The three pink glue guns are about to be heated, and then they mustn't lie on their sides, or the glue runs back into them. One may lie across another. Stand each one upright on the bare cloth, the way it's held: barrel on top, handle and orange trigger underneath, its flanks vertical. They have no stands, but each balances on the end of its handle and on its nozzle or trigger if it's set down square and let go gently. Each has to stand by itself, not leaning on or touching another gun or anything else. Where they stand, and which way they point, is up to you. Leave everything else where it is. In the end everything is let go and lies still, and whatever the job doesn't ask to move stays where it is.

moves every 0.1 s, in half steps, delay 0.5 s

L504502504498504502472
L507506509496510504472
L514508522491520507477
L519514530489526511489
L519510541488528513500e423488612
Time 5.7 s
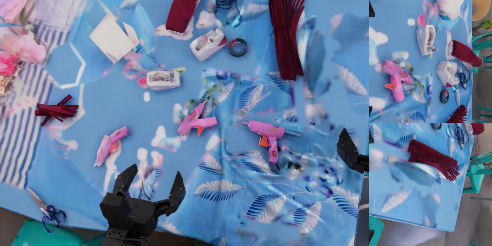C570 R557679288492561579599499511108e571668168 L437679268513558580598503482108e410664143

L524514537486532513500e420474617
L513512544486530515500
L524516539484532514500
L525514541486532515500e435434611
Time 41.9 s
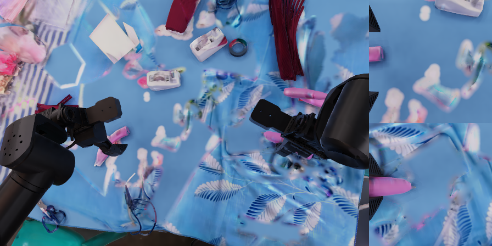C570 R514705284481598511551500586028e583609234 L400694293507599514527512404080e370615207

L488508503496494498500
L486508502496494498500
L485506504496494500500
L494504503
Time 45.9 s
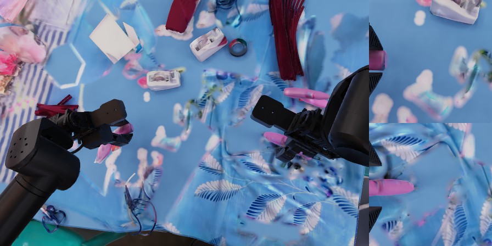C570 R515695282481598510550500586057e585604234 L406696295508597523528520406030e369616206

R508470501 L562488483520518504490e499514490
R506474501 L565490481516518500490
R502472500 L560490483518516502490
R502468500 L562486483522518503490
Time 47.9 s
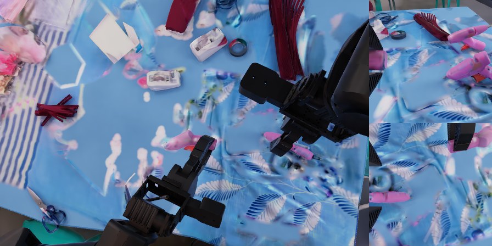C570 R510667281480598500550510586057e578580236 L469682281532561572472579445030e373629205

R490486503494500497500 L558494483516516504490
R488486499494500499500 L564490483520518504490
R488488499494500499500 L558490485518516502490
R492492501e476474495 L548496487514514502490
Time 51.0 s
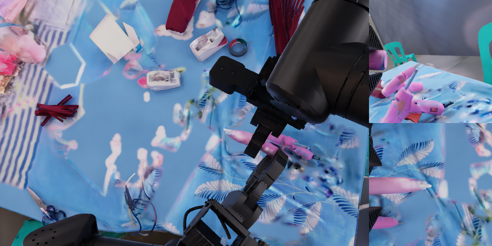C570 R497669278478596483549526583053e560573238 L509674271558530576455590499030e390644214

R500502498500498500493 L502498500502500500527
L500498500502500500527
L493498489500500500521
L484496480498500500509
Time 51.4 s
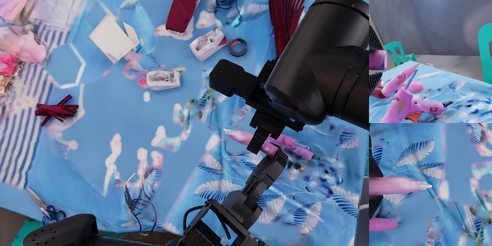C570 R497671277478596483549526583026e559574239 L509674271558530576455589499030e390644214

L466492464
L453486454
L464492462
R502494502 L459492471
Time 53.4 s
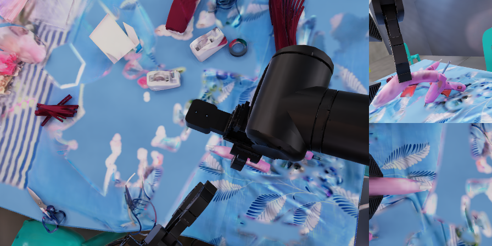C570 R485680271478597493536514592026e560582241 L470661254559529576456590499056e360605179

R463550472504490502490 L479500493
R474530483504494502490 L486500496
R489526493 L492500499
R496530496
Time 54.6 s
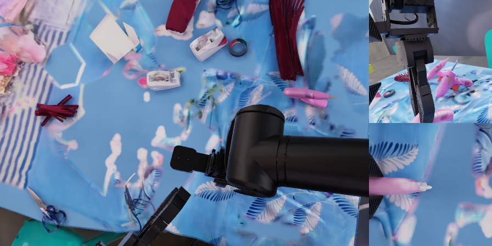C570 R472702264476597502522503597026e554601242 L458657251558529576456590499056e361587166

R498508500e498522498
R498508500
R500508498
R502506498
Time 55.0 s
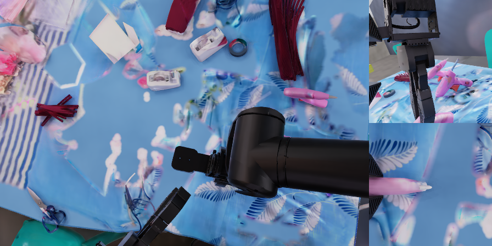C570 R472704264476597503522503597026e555602242 L457657251558529576456590499056e361587165

R502506498
R502506498
R502506498
R502506498
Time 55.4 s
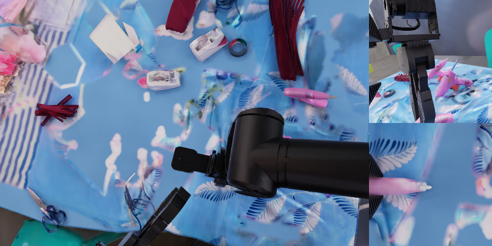C570 R471704265475597503522503598026e555605242 L457657251558529576456590499056e361587165

R502506498
R502506498
R502506498
R502506498
R502506498
R502506498
R502504498500500498514
R502502500500500498505
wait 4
R500496500500500500528
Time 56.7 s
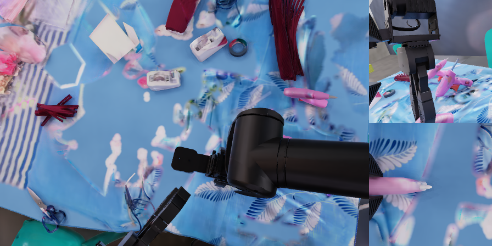C570 R472705265476597503522503598029e555605242 L457657251558529576456590499056e361587165

R500492500500500500528
R502470500500500500521
R504450500500500500508
R503420506e520478500
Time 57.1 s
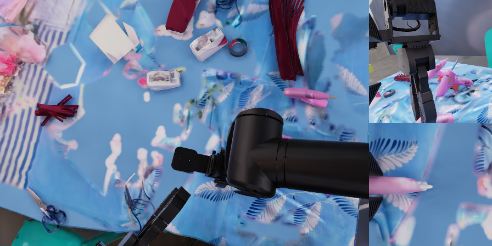C570 R472705265476597503522503598030e554605242 L457657251558529576456590499056e361587165

R507404505e522470501
R500392502
R505388507
R503412508
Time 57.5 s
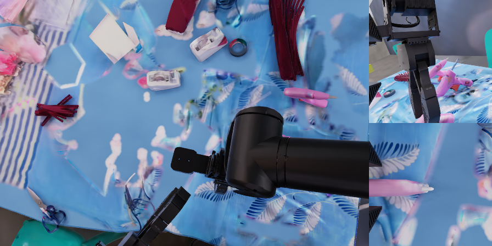C570 R472702264477597502522504597057e555603242 L457657251558529576456590499056e361587165

R501438508
R502472502
R499488506e504484498
Re504488498
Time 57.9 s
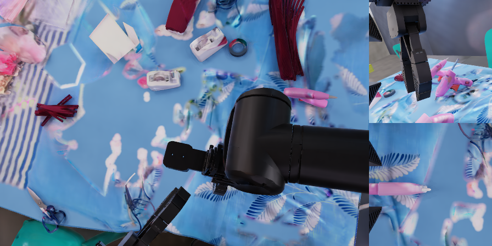C570 R474683263477597501522504597058e558596242 L457657251558529576456590499056e361587165

hold
hold
hold
hold
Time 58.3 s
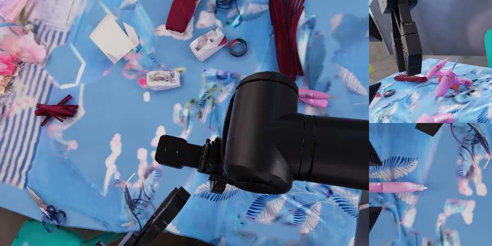C570 R474673264476597502522503597058e559589242 L457657251558529576456590499056e361587165

hold
hold
hold
hold
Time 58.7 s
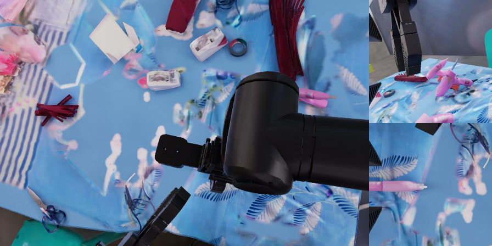C570 R475673264477597503522503597058e559588242 L457657251558529576456590499056e361587165

hold
hold
hold
hold
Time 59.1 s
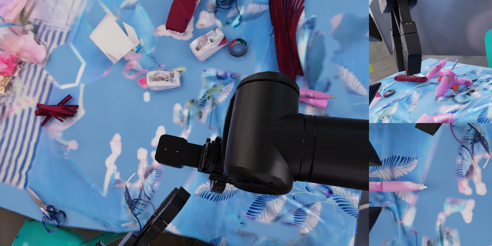C570 R474673264476597503522503597058e559588242 L457657251558529576456590499056e361587165

hold
hold
hold
hold
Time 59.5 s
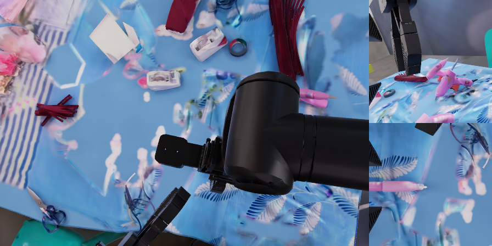C570 R474673264476597503522503597058e559588242 L457658251558529576456590499056e361587165

done
